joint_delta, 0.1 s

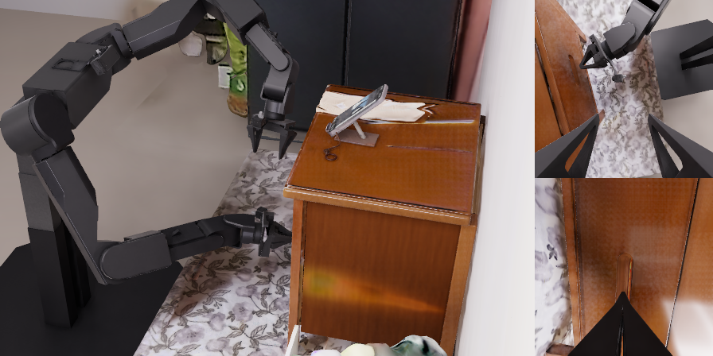R joints -31 11 52 -73 56 4 30, 690 -13 187, 96 23 -14, 13 4 99, 0. L joints 113 -26 -134 76 75 -57 -18, 583 126 347, -8 -35 -93, -98 22 0, 71. Torso joints 169. Base. Camera 1045 -1726 1509, -20 81 -55, 97 24 0

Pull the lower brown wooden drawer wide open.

R495495499515500494494500 L500500500500500500500499 B500500500
